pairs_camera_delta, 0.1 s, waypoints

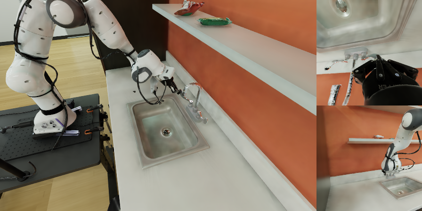R 131 -85 917, 60 53 60, -12 -68 72, 0. Camera 778, -1 -72 -69

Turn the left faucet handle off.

position x=+14 y=-5 z=+2 rotation rx=-0.1 ry=+0.2 rz=+0.8 grip=+1
